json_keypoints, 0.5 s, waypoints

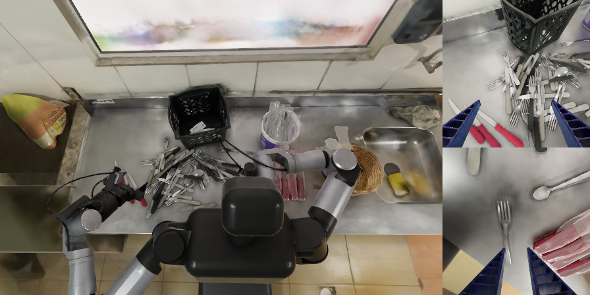R 210 -124 89, -6 -4 -100, 79 -61 -3, 33. L 245 408 215, 74 -34 -58, -40 -92 2, 103. Camera -46 38 1219, 39 2 -92, 0 -100 -2
{"right": {"points": [217.1, -119.4, 208.9, 188.6, -108.1, 89.9, 230.5, -140.4, 88.6]}, "left": {"points": [156.2, 448.1, 285.0, 220.3, 351.1, 216.5, 270.0, 464.0, 214.3]}}

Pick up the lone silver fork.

{"right": {"points": [199.2, -100.7, 165.3, 159.8, -109.2, 49.3, 201.1, -140.7, 49.2]}}
